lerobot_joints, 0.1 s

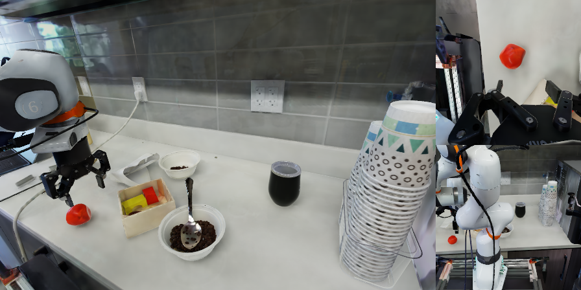R joints 16 -20 30 -169 28 152 107, 253 221 92, 0 8 -100, 100 3 1, 76. Camera 59 -323 425, 76 50 -41, 53 -85 -4
{"j1.pos": 16.1, "j2.pos": -19.6, "j3.pos": 29.6, "j4.pos": -168.9, "j5.pos": 27.9, "j6.pos": 151.8, "j7.pos": 106.7, "grip.pos": 91}

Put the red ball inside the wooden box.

{"j1.pos": 19.6, "j2.pos": -15.2, "j3.pos": 29.0, "j4.pos": -167.9, "j5.pos": 30.7, "j6.pos": 155.7, "j7.pos": 99.6, "grip.pos": 90}
